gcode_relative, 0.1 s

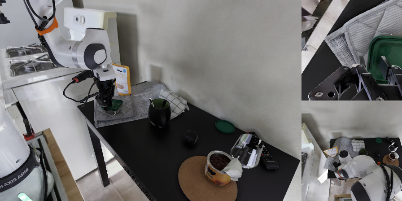R 365 200 66, -1 0 -100, 82 57 -1, 32. Camera 112 -426 507, 54 65 -54, 77 -64 0

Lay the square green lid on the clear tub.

G91 G1 X-0.4 Y0.1 Z18.8 A0.0 B0.0 C0.0 S44.8
